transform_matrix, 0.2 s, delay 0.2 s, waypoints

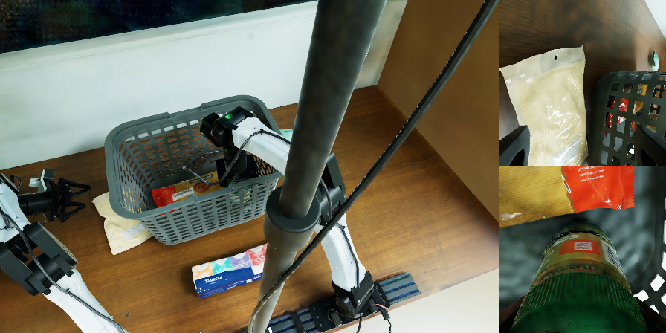R 373 -69 129, -1 -2 -100, -16 -99 2, 67. L 486 364 105, 33 -76 -57, 12 -56 82, 70. Camera -110 53 886, 57 -18 -80, -31 -95 0
right matrix: 0.988 -0.156 -0.009 0.373 -0.156 -0.988 -0.018 -0.069 -0.006 0.019 -1.000 0.129; gripper: 0.067
left matrix: 0.937 0.116 0.329 0.486 0.335 -0.563 -0.755 0.364 0.097 0.818 -0.567 0.105; gripper: 0.070

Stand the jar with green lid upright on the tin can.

right matrix: 0.988 -0.151 -0.007 0.367 -0.151 -0.988 0.004 -0.068 -0.008 -0.003 -1.000 0.121; gripper: 0.061
left matrix: 0.938 0.109 0.329 0.486 0.332 -0.558 -0.760 0.364 0.101 0.822 -0.560 0.105
